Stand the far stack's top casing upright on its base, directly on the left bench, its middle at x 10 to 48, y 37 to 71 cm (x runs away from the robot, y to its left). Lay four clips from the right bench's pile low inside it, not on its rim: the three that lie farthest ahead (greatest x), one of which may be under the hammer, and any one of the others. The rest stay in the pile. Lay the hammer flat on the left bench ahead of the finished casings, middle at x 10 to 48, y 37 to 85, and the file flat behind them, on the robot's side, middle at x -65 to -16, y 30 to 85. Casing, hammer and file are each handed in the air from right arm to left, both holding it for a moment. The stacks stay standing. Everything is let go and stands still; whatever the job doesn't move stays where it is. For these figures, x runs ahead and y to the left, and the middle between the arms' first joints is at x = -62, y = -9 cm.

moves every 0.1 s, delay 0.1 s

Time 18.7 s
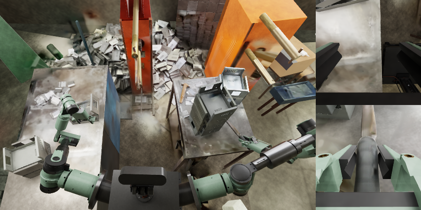C561 R656828367463570561589506546031e678691314 L376800385501600501600500497077e347778350

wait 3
R508498485499500499490e502496492
R525493445498500496490e507487472
R537485399497500494490e510477448
R535477369495502494490e508471432
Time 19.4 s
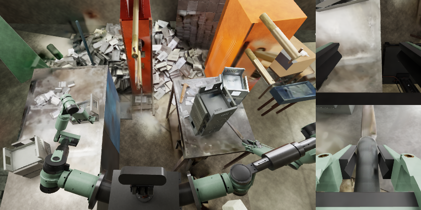C561 R661825353465572561589504546031e679687306 L376800385501600501600500497077e347778350

R521471363494503495490e501468431
R502470387496503498490e497475441
R494479430e496484461
R497491473e498494483
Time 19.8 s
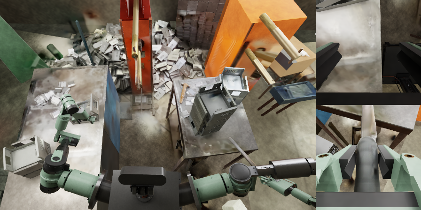C561 R666814301471578555590502544031e679676282 L376800385501600501600500497077e347778350

R499498495
hold
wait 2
R494503504499499501490e501502504
R474512514498494505490e503507516
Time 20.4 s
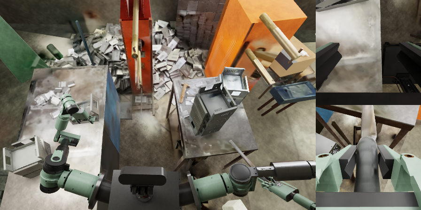C561 R665813298471578556590503543031e679676279 L376800385501600501600500497077e347778350

R448521525496488509490e505515531
R424525533494481511490e504520546
R406525533492475512490e499522559
R396519533493469510490e491522566
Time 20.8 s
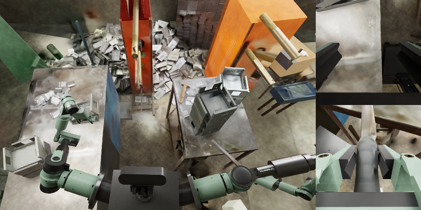C561 R642821309451576543579518559031e680682294 L376800385501600501600500497077e347778350

R385517518492464509490e483524578
R389508508496461506490e474521581
R402501500500462502490e465515576
R414496495504463500490e457509571
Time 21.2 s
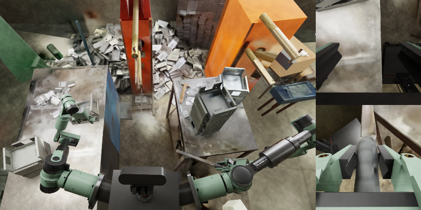C561 R598827317431572505539531586031e673690323 L376800385501600501600500497077e347778350

R427493493507466500490e452505563
R440492492508470500490e452502553
R453492493508476499490e456499541
R466493495508482500490e465497529
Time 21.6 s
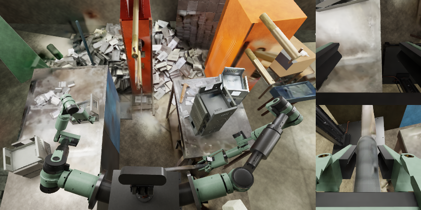C561 R569825315435574480497523597031e656693348 L376800385501600501600500497077e347778350

R480495497505489501490e479498516
R493498498502496500490e492499506
hold
hold
